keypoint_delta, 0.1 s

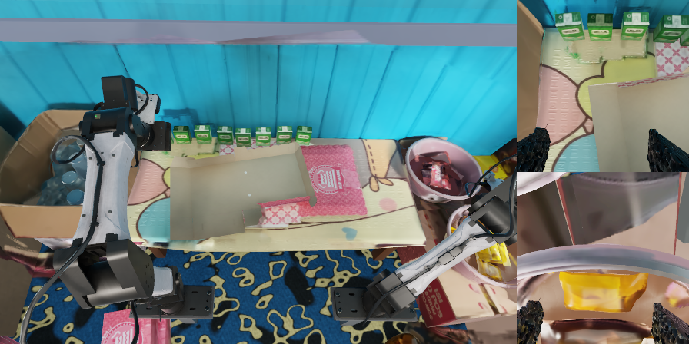R 682 816 378, -1 100 0, 99 1 -11, 70. L -252 590 487, 0 82 57, 100 0 -1, 64. Camera 854, 1 83 55, 100 -1 0

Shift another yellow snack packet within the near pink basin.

R501497500493499501506499499 L500500500496500500505500500
